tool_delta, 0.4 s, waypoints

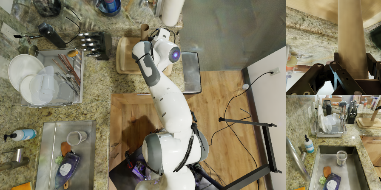R 12 746 528, -38 64 67, -87 0 -49, 49. Camera 1123, 0 98 22, 100 0 0

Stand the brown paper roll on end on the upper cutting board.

R514500509500501500460
